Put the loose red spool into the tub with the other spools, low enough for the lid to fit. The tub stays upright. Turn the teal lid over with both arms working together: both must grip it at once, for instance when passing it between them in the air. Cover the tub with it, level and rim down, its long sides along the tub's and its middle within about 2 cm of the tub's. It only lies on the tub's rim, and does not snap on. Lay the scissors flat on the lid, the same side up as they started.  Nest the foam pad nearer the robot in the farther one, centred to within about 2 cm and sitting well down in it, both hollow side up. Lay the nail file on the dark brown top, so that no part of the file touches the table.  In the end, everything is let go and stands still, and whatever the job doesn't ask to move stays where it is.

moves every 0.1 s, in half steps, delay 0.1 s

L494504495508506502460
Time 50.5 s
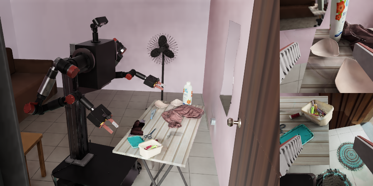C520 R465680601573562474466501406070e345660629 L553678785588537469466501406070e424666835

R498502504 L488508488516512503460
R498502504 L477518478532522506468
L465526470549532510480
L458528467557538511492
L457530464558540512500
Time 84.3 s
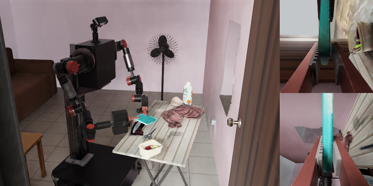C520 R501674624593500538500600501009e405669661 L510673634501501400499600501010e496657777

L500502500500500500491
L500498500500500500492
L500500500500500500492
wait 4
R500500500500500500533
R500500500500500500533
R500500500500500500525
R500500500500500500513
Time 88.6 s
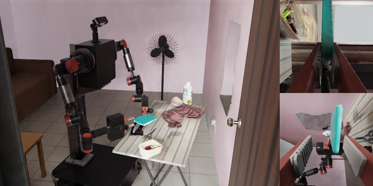C520 R492669608579500561500600500042e408672627 L510674634501501400501400499009e496657777

hold
hold
hold
R506508505
R511516510501500503500
R517520517
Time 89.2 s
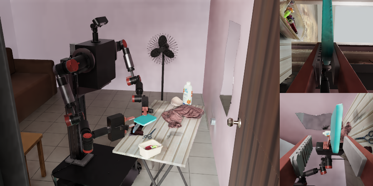C520 R494670609579500561500600500042e408672628 L510674634501501400502400499009e496657777

R522522519501502503500
R519512516
R516502514
R510500507500500500460
R504500502500500500460
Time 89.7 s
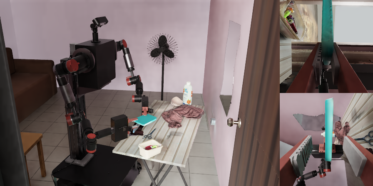C520 R498674613580501560498600501031e409672631 L510674634501501400502400499009e496657777

R500500500499500502469
R500502500499500502481
R500502500500500500493
hold
hold
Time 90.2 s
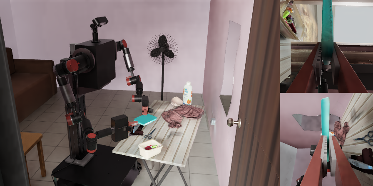C520 R498674613580502560497600501003e409672631 L510673634501501400502400499009e496657777

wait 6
R500500500500500500524
R500498500500500500524
R500500500500500500516
hold
hold
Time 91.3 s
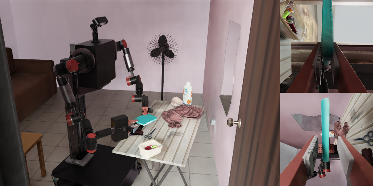C520 R498674612580502560497600501026e409672631 L510673634501501400501400499009e496657777

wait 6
R503496508499498497500
R507492514498498495500
R505496509500500496474
R501500503501500498474
R500500500500500500485
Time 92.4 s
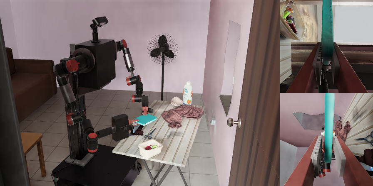C520 R499673614579500561500600500009e409672632 L510673634501501400501400499009e496657777

R500498500500500500492
R500498500500500500492
R500500500500500500492
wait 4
L500502500500500500532
L500500500500500500532
L502500501500500500523
L502500501500500500511
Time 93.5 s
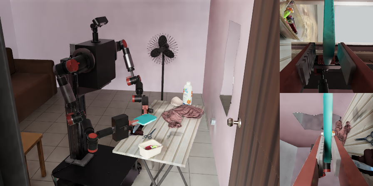C520 R499673614579500561500600500009e409672632 L510674634501501400501400499039e496657778

hold
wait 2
L499500515
L500500533
L502504572
L502502605
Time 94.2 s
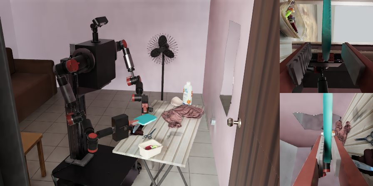C520 R499673614579500561500600500009e409672631 L510672642501500400502400500040e497660788

R502508486499502502492 L506508624
R506514469497504501492 L507508631
R508530435496510503492 L509508632
R510544408497514505492 L509506632
R512546399497516505492 L509506626e494486621
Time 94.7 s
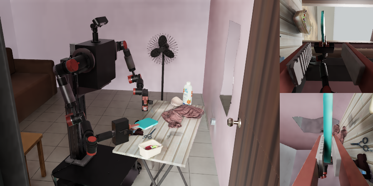C520 R500680602583502556498600499009e409671625 L511673676501501400501400499040e498664819

R512546399496516503492 L507506616e490480610
R507532428498510504492 L504506581
R503518455499506502492 L504504548
R503508479 L501502522
R500502496 L500500504
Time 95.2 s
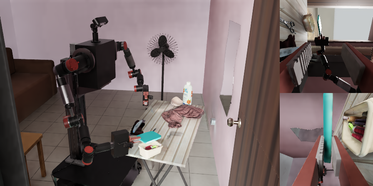C520 R502687585588505548495600497009e410669613 L513673695501501400501400499040e497660838

hold
hold
R503514499502500501492
R504528497504500502492
R504542497
R501552498
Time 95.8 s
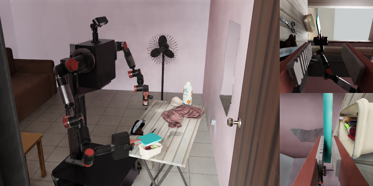C520 R503693586588505548495600499009e410668611 L513673695501501400501400499040e497660839

R499538497
R499520497
R501508498502500501514
R500502500502500501514
R500500500500500500508
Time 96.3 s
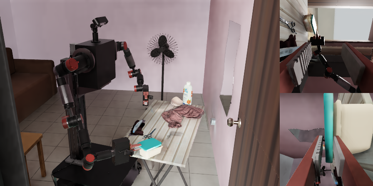C520 R503699585588505548495600500022e409667607 L513673695501501400501400499040e497660839

hold
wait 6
R484500501
R468500503
R467462504
R471422506501502503500
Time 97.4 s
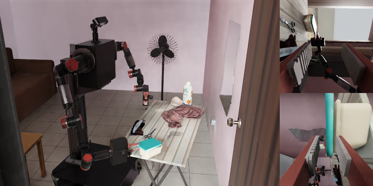C520 R497695584588506548494600499022e407669612 L513673695501501400501400499040e497660839

R500454547497514530506
R514492546497514530506
R520500567499518535500
R534508589500530557500
R540516607497530563500
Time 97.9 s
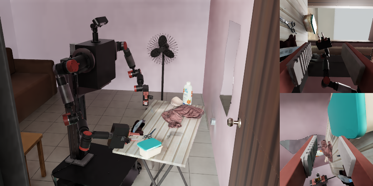C520 R502689600587537532460591504028e406672635 L513673695501501400501400499040e497660839

R536522603496530565500
R536520603497530563500
R537516601497530563500
R537516601496530565500
R539512600497530563500
